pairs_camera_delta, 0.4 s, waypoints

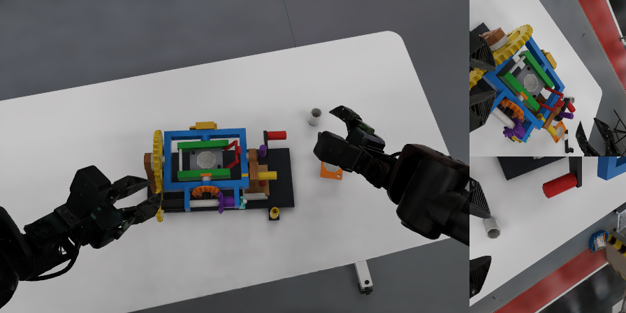R 203 -72 1052, -30 -44 84, 40 -86 -31, 48. L -158 64 911, 53 -28 80, 72 64 -25, 27. Camera 1099, 0 -37 -93

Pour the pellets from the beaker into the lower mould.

R: position x=+9 y=+8 z=+25 rotation rx=-2.8 ry=-9.1 rz=+15.2 grip=+1 | L: position x=-1 y=-1 z=+1 rotation rx=-0.1 ry=+0.0 rz=-0.1 grip=+3
